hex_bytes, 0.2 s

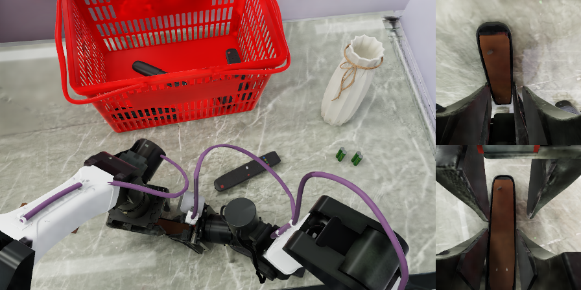R -95 852 224, -94 26 20, 20 0 98, 35. L -124 836 236, 3 100 2, 22 -3 98, 46. Camera 870, 0 90 44, 100 0 0

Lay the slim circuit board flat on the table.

800800800800800800FFF8007FA7FE80F8057FE811
